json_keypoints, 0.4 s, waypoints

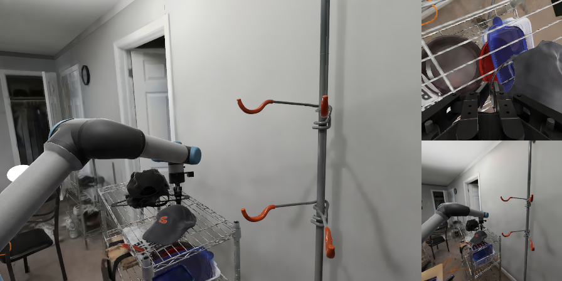R 634 433 32, -12 -23 -96, -41 -87 26, 9. Camera 133 -517 497, 59 79 -15, 80 -60 -4
{"arm": {"points": [648.3, 461.3, 148.0, 640.1, 445.7, 28.4, 628.2, 420.4, 36.0]}}

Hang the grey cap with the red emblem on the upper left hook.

{"arm": {"points": [650.2, 461.1, 190.0, 641.0, 442.0, 71.5, 632.7, 424.6, 76.6]}}
